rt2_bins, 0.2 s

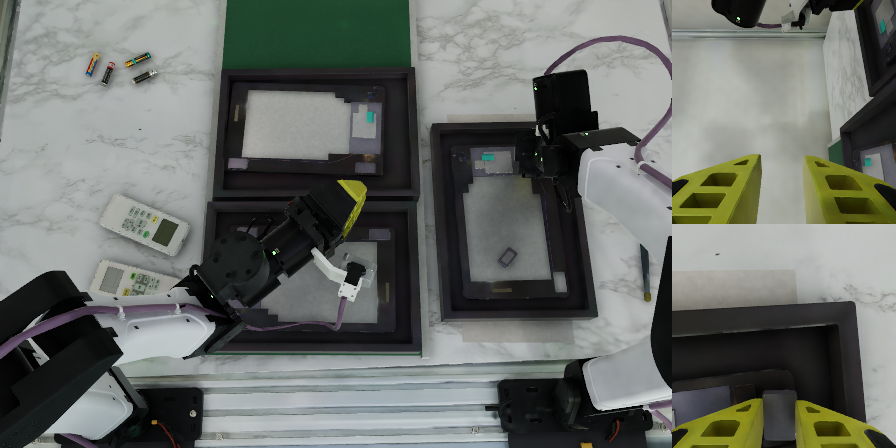R 364 -304 38, 43 -20 -88, -10 -98 17, 16. L 259 -18 164, 63 -78 -3, -1 2 -100, 20. Camera -1 -2 856, 30 2 -95, -2 -100 -3

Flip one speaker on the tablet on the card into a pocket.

0 128 128 128 128 127 128 217 128 128 128 128 128 128 199
